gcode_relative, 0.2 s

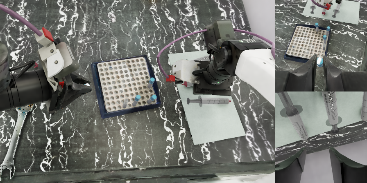R 346 -313 86, 21 -18 -96, 98 -1 22, 45. L 243 57 231, 42 -86 -28, -90 -44 -1, 14. Camera 23 15 703, 41 -13 -90, 1 -99 14

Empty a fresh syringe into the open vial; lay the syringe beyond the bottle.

T1 G91 G1 X-2.6 Y-1.0 Z-14.0 A-0.4 B3.1 C0.3 S44.4
T2 G91 G1 X0.0 Y0.0 Z0.0 A0.0 B0.0 C0.0 S0.0
